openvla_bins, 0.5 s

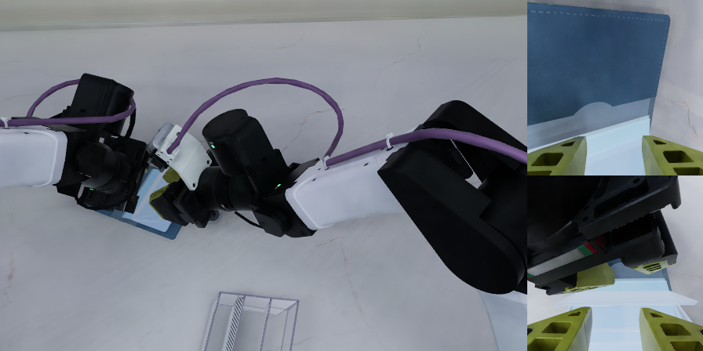R -142 19 789, -80 2 60, 39 -75 53, 32. L -190 10 832, 13 15 98, 28 -95 11, 39. Camera 710, 0 -58 -82

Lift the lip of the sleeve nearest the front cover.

140 125 117 130 129 130 85 127 129 128 128 128 128 107
